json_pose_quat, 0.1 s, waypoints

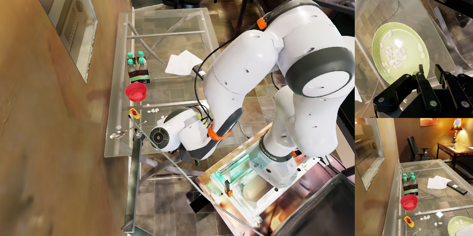R 279 288 45, 22 -40 -89, -42 78 -45, 28. Camera -49 527 898, 44 -29 -85, -56 -83 0
{"arm": {"position": [0.279, 0.288, 0.045], "rotation": [0.058, -0.239, 0.943, -0.226], "gripper": 0.028}}

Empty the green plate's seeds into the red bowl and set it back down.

{"arm": {"position": [0.282, 0.280, 0.023], "rotation": [0.056, -0.242, 0.944, -0.219], "gripper": 0.029}}
